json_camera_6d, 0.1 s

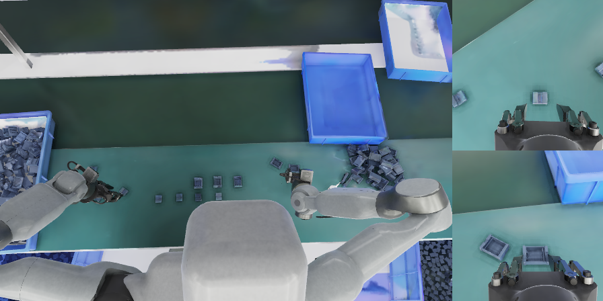R 281 80 1377, 5 -27 96, 100 8 -3, 43. L -424 160 1294, 20 14 97, 81 53 -25, 51. Camera 1302, 0 -41 -91
{"right": {"position": [0.281, 0.080, 1.377], "rotation": [0.067, -0.960, -0.271, 0.996, 0.079, -0.034], "gripper": 0.043}, "left": {"position": [-0.424, 0.160, 1.294], "rotation": [0.545, -0.839, 0.008, 0.814, 0.526, -0.245], "gripper": 0.051}}

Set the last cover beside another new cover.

{"right": {"position": [0.281, 0.074, 1.365], "rotation": [0.066, -0.961, -0.270, 0.996, 0.078, -0.034], "gripper": 0.000}, "left": {"position": [-0.422, 0.160, 1.307], "rotation": [0.545, -0.839, 0.006, 0.814, 0.527, -0.245], "gripper": 0.052}}
